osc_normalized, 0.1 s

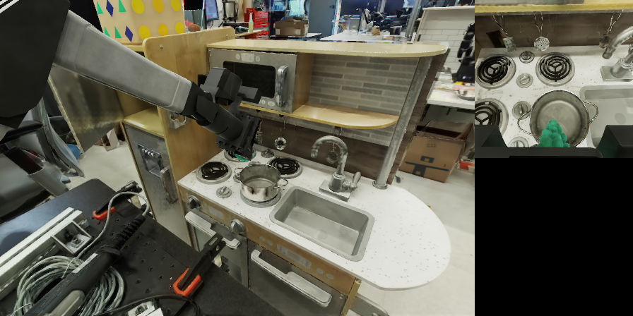R 602 9 246, 74 1 -67, 2 -100 0, 35. Camera 194 -328 580, 63 55 -54, 64 -77 -4

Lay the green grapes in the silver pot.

[0.052, -0.022, -0.035, 0.000, 0.014, -0.009, 0.19]
